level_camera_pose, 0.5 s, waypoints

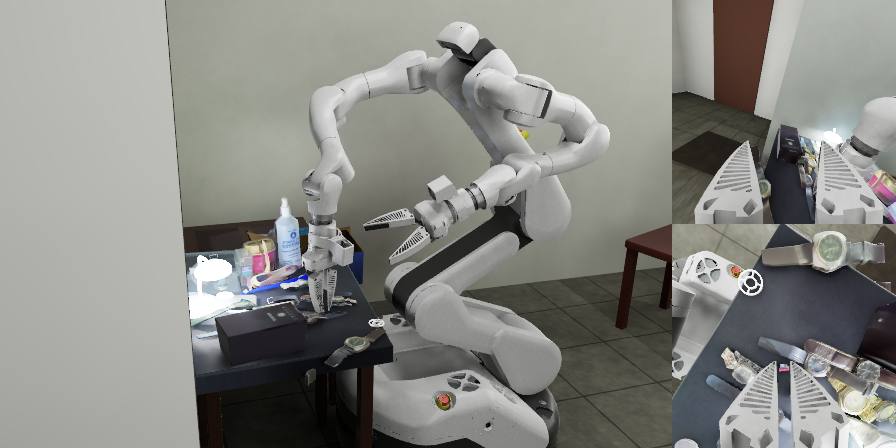R -36 858 1713, -1 100 -1, -70 -1 -71, 20. L 103 616 1559, -89 33 -31, -41 -29 87, 119. Camera 877, 0 34 94, 100 0 0
R491714678499600499430499429020 L526654640411533469459471587119

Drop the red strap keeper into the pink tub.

R491715679499600499429499430021
